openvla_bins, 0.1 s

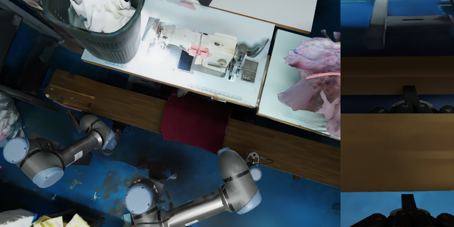R 491 319 1716, 13 -2 99, 95 27 -12, 0. L -345 15 2048, 23 -67 71, 96 27 -6, 0. Camera 2155, 0 -20 -98

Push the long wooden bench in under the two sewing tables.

128 128 128 128 128 128 0 128 128 128 128 128 128 0
